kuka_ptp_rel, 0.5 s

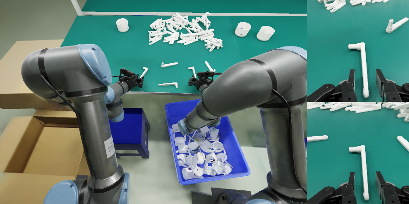R joints -63 -139 -122 51 73 9, 677 -187 23, 87 13 -48, 14 -99 0, 33. L joints -78 -139 -123 47 58 19, 658 167 21, 79 -37 -48, -43 -90 0, 33. Camera 73 2 765, 48 7 -87, 8 -100 -4

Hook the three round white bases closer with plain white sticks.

R: PTP_REL {A1 -0.04, A2 -0.56, A3 0.58, A4 -0.01, A5 0.03, A6 -0.02}
R: GRIP(32.6)
L: PTP_REL {A1 -0.21, A2 -0.62, A3 0.61, A4 0.08, A5 0.17, A6 -0.14}
L: GRIP(32.4)
